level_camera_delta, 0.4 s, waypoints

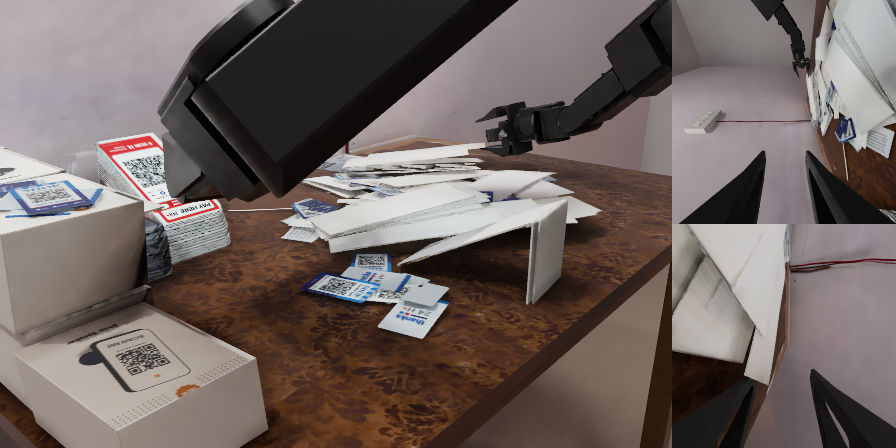R 310 293 1409, -67 28 69, -19 -96 20, 54. L -65 173 853, 55 0 84, 0 100 0, 38. Camera 358, 0 33 94, 100 1 0

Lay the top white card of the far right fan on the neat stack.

R498499500500500500470 L500500500500500500501
